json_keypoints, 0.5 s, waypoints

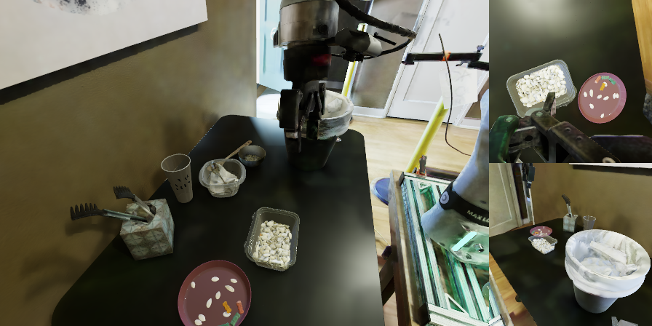R 395 187 409, -14 27 -95, 21 95 23, 88. Camera 352 564 655, 32 -72 -61, -93 -38 -3
{"arm": {"points": [411.9, 155.5, 523.1, 384.1, 136.3, 396.0, 406.7, 238.5, 421.2]}}

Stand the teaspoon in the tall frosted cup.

{"arm": {"points": [505.9, 102.5, 468.4, 476.9, 80.3, 343.6, 502.6, 175.5, 360.9]}}
